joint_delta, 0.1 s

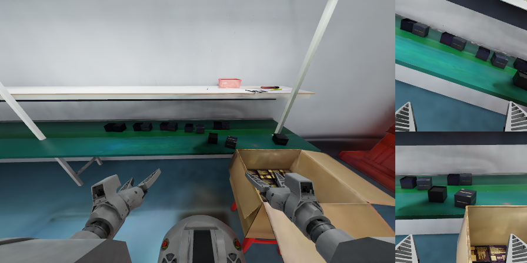R joints -142 4 9 -165 5 -24 7, 219 -263 219, 93 0 -36, 0 -100 0, 119. L joints 141 -17 -9 -167 -18 31 -10, 215 258 215, 93 0 -37, 12 -94 32, 119. Base. Camera -116 24 636, 87 0 -50, 0 -100 0

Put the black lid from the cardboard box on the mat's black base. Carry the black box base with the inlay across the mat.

B510500500
